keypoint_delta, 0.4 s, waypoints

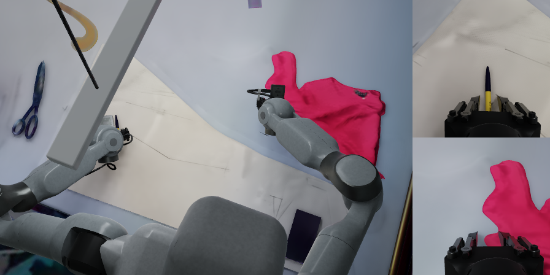R 215 1526 687, 3 84 54, 100 0 -6, 40. L -298 1527 567, -8 88 46, 99 0 17, 35. Camera 1542, 0 94 34, 100 0 0

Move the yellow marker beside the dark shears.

R498501498540500497460500501 L500500497464499496532499507
